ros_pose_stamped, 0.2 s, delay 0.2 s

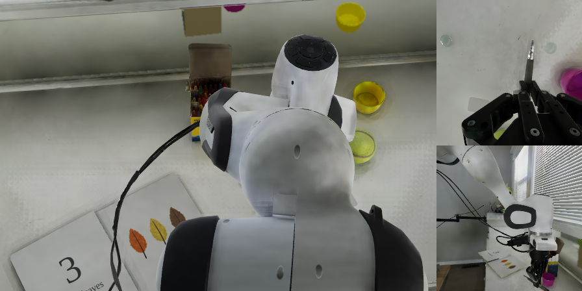R 561 -145 51, 2 0 -100, 86 51 2, 12. Camera 8 50 1149, 49 -7 -87, -14 -99 0
pose: {position: {x: 0.5610, y: -0.1450, z: 0.0509}, orientation: {x: 0.496, y: 0.868, z: 0.006, w: 0.006}}
gripper: {position: 0.0124}

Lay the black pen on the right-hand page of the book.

pose: {position: {x: 0.5344, y: -0.0850, z: 0.0711}, orientation: {x: 0.329, y: 0.944, z: -0.001, w: 0.000}}
gripper: {position: 0.0000}
